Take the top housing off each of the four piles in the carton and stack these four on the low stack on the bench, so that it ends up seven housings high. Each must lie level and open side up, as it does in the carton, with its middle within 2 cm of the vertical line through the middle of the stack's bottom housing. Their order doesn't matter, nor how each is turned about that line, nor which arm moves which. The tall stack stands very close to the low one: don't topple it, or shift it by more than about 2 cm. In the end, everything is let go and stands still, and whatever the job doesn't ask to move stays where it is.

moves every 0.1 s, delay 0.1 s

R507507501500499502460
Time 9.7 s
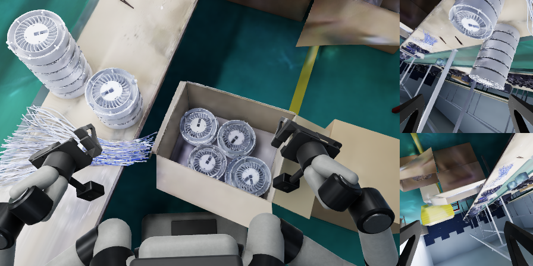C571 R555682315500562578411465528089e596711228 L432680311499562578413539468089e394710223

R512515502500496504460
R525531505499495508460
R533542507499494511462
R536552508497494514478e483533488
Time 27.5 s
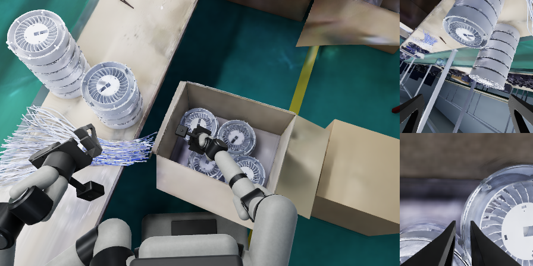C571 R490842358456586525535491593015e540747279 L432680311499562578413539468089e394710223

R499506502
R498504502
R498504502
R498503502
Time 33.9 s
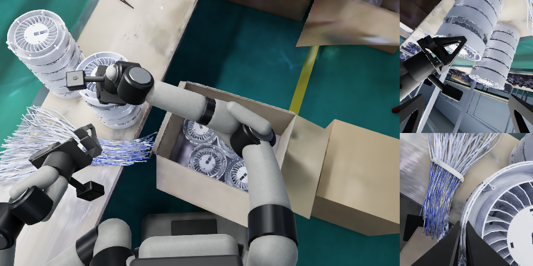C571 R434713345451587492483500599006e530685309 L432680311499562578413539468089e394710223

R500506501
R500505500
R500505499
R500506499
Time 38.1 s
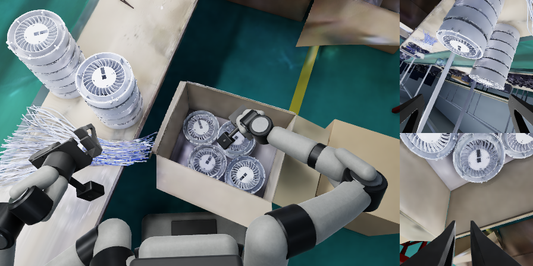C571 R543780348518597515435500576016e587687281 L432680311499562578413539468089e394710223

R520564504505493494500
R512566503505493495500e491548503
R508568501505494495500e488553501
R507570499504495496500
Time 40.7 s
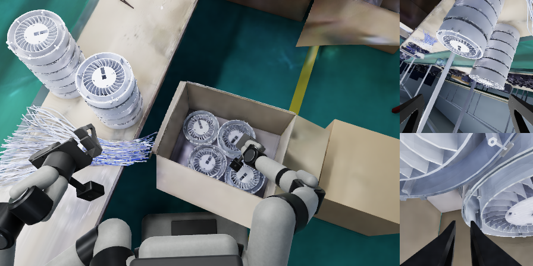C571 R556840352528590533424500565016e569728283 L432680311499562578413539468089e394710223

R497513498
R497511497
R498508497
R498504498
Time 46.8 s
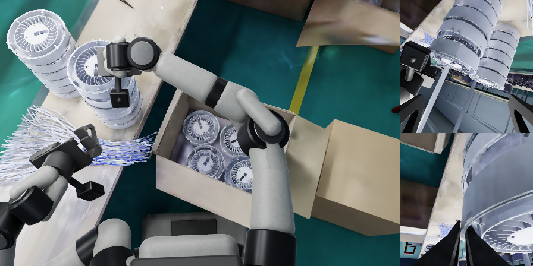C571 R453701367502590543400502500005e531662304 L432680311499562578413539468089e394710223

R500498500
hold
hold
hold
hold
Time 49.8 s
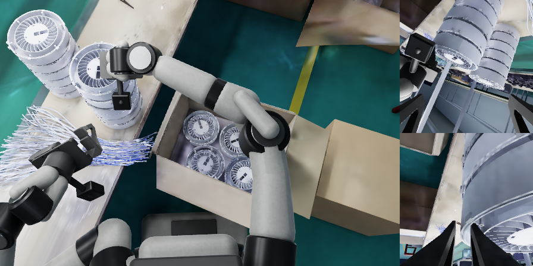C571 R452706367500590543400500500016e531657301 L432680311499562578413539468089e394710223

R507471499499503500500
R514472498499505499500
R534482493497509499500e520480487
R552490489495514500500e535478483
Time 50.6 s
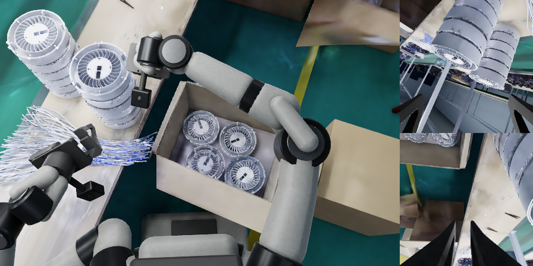C571 R475698361508595531404499527016e546648294 L432680311499562578413539468089e394710223

R532553490490524504500
R524558492490526506500
R516559493491526507500
R513559493491525508500
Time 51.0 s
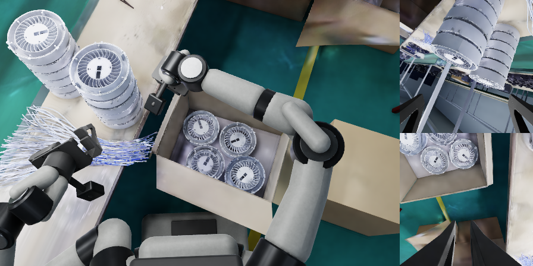C571 R488719357510598514419500559016e553653294 L432680311499562578413539468089e394710223

R510558494491525509500
R508557495492525510500
R506557495493525510500
R506558495494526510500
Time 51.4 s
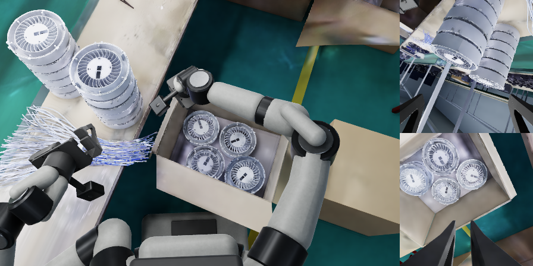C571 R491742356499600501446499584016e557665298 L432680311499562578413539468089e394710223

R505558495494526511500e515550507
R505558495495526511500e517555503
R507559495497526512500
R507560493497525512500
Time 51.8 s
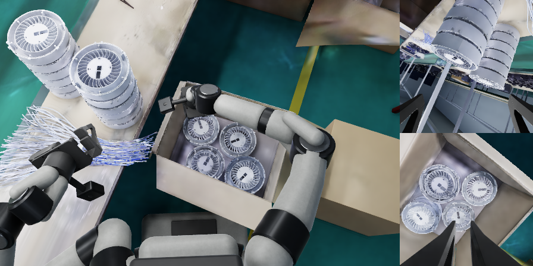C571 R493764355483599499482498598016e561683300 L432680311499562578413539468089e394710223

R508561493498526512500
R510562494499526512500
R513566492500526511500
R514568490501526511500e510566468
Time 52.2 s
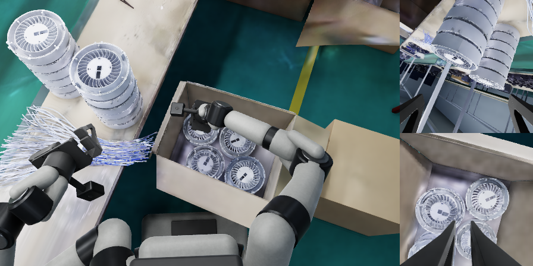C571 R495787355466594508519498598016e567705296 L432680311499562578413539468089e394710223

R519569490502525511500e508563463
R523570487503524510500
R533562486503522507500
R541553487502520506500
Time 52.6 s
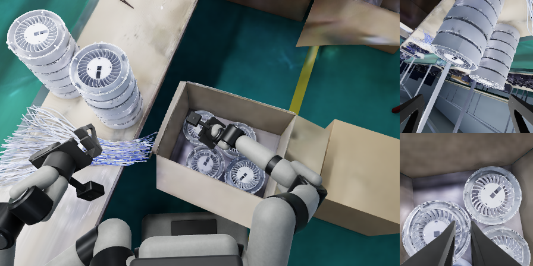C571 R503813354458587527552499585016e570727283 L432680311499562578413539468089e394710223

R536548491503516505500
R528548494503513504500
R514540494501508503500
R502530495501504502500e483520490
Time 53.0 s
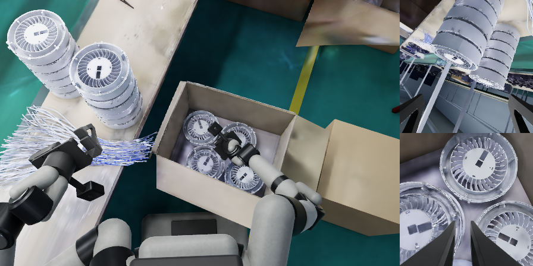C571 R518832351460583539570500572016e570737274 L432680311499562578413539468089e394710223

R495516500e486515494
R495511500
R497507499
R499502499
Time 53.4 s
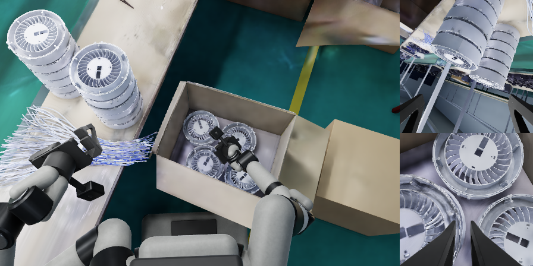C571 R518839351460582542572499569016e565742272 L432680311499562578413539468089e394710223

hold
hold
R499505499
R499509498
R499512498
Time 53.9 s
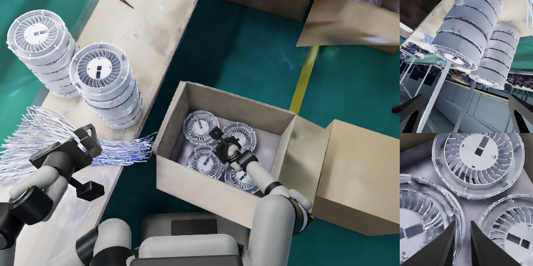C571 R518840352460582542572499570016e564742272 L432680311499562578413539468089e394710223

R499513497499499500500
R498513498
R497512499
R497511499
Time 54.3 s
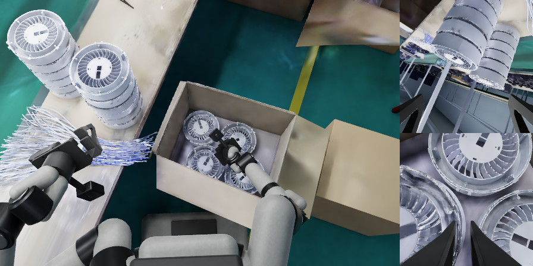C571 R518845351461582541572499570016e561744273 L432680311499562578413539468089e394710223

R497511498
R498508499
R498506499
R498503499
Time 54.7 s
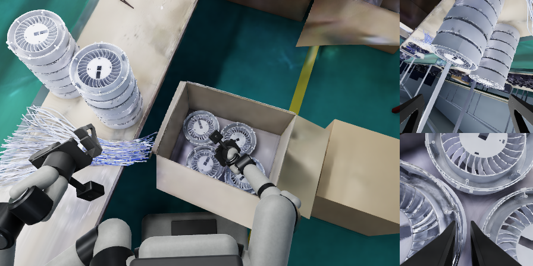C571 R518848351461582541572499570016e558745274 L432680311499562578413539468089e394710223

R499502499
hold
hold
hold
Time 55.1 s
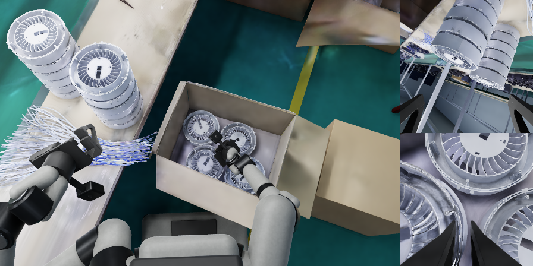C571 R518849351460582541572500570016e557745274 L432680311499562578413539468089e394710223

hold
R499501499500499500484
R500501499500500500484
hold
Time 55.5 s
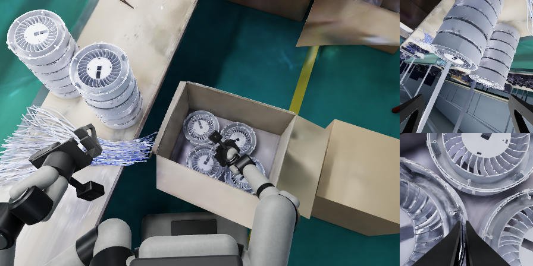C571 R518849351460582541571500570005e557745274 L432680311499562578413539468089e394710223

hold
hold
R500496501
R500493500
R499489501
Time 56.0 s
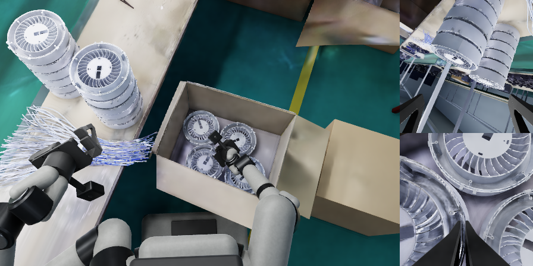C571 R517848351459582541571500571005e557745274 L432680311499562578413539468089e394710223

R503489501
R503486501
R502482502
R501473505
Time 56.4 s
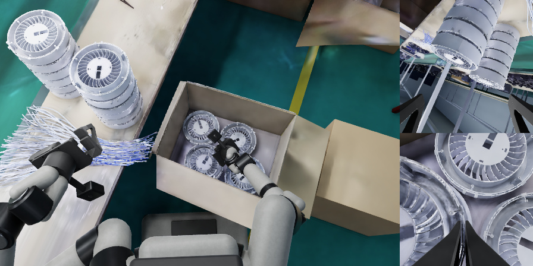C571 R516844350459582540571501570005e561744272 L432680311499562578413539468089e394710223

R501466508
R499450516501499500496
R498439522
R496432530502498499496e516481510
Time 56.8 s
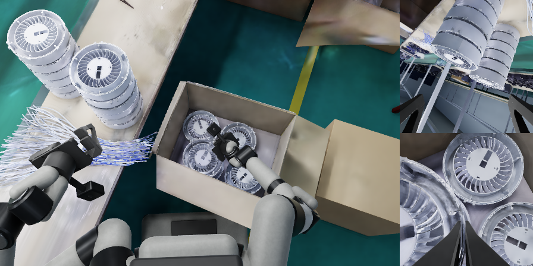C571 R514829353458582539570502571005e569739273 L432680311499562578413539468089e394710223

R494433533502496499496e510482514
R490434532501493501496
R487435530500491501496
R486432531500489500496
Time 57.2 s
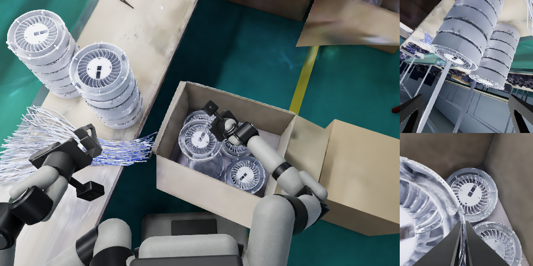C571 R511803365456582537566501575005e573730279 L432680311499562578413539468089e394710223

R483431530500488501496
R482431529500488501496e494469528
R480432526499488501496e490468527
R483432527500489501496
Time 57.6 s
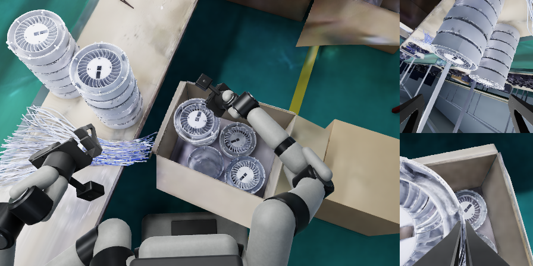C571 R504774376449582526551504586005e571715291 L432680311499562578413539468089e394710223

R484429527501490500496
R485428526502492500496
R485428524502494500496
R487429522
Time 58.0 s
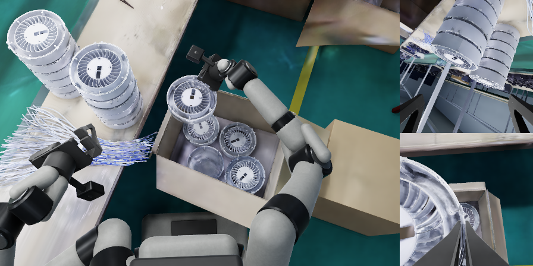C571 R499750385446582521542504591005e566702299 L432680311499562578413539468089e394710223

R488427522501500500496
R487426520502503501496e477467514
R486426518503505501496e475467512
R481429513502507500496
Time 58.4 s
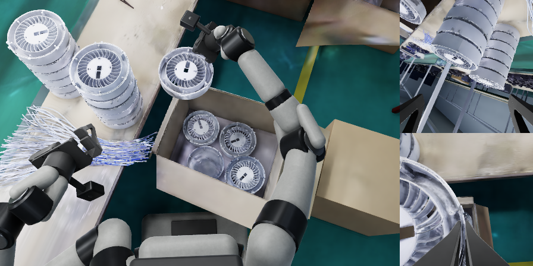C571 R495722394446581524544503590005e557687305 L432680311499562578413539468089e394710223

R478429511502508500496
R469429506504508501496
R462433501504509500496
R453451492503508499496
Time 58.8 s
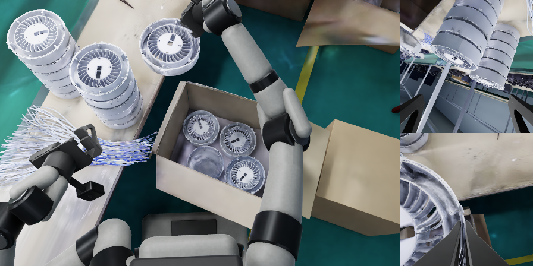C571 R487696397449580532556503583005e544673307 L432680311499562578413539468089e394710223

R448463486503507499496
R442481479502504500496
R441495476501504500496
R444502476
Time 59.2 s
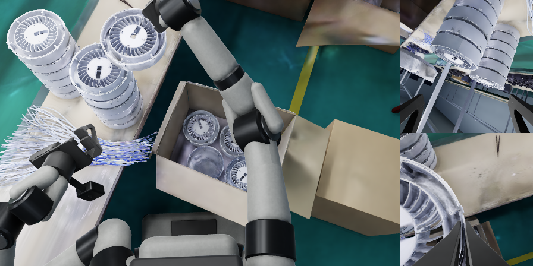C571 R467683391453579539564500577005e528668307 L432680311499562578413539468089e394710223

R446506477
R459505483
R468506486
R481507491
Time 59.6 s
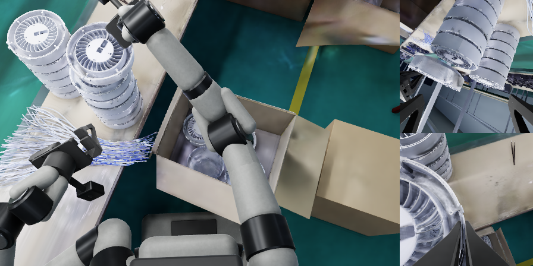C571 R448685382453579541565499576005e516672307 L432680311499562578413539468089e394710223

R489511494
R497507498
R499502499
R499499499
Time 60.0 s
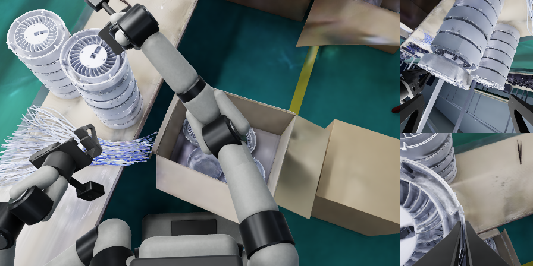C571 R445689381453579540565500576005e513674307 L432680311499562578413539468089e394710223

R499498499
R499498499
R499498499
R500498499
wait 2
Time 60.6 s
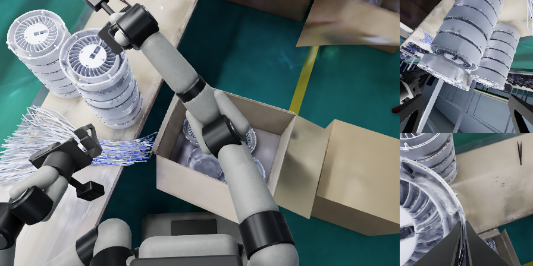C571 R444688381453579540565500576005e513674307 L432680311499562578413539468089e394710223

hold
hold
R500504500
R500506500
R500505500
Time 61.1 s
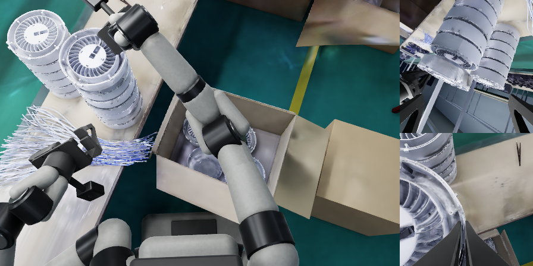C571 R444688381453579540565499576005e513675307 L432680311499562578413539468089e394710223

R500506500
R500507500
R500505500
R500506500e506499501
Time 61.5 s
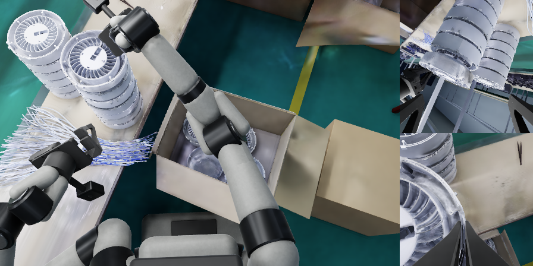C571 R444690381453579540565499576005e514676307 L432680311499562578413539468089e394710223

R500507500e507499501
R502504502
R505503504
R502505502
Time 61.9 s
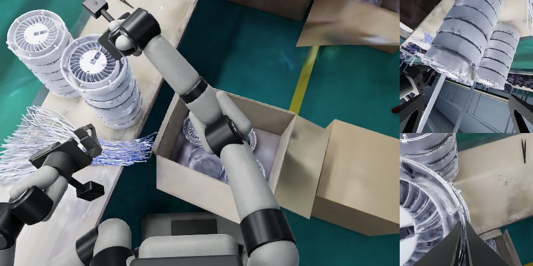C571 R443693380453579539564500577005e515677308 L432680311499562578413539468089e394710223

R500503501
R500501501
R500500501
hold
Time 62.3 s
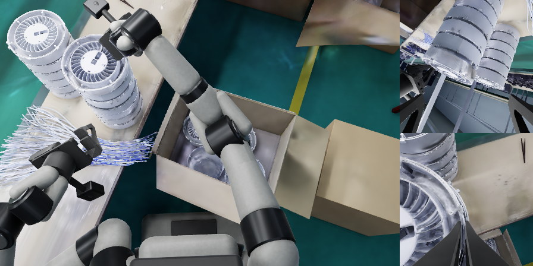C571 R444693380453579539564500577005e515677308 L432680311499562578413539468089e394710223

R500501501500500500514
R500501501500500500512
R501501501500500500509
hold
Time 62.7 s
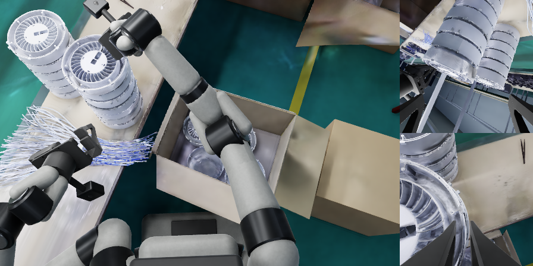C571 R443693380453579540564500577015e515677308 L432680311499562578413539468089e394710223

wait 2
R500493500
R500487500
R500479500
R499473500
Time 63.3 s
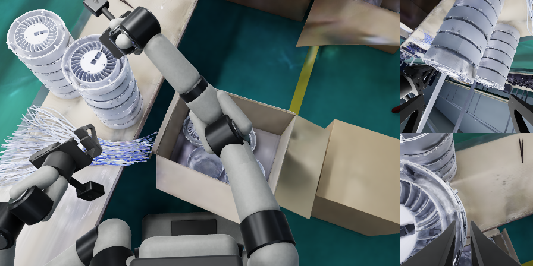C571 R444691380454580539564499576015e515674307 L432680311499562578413539468089e394710223

R511473500
R522474499e519478497
R532478500e528482499
R538481504
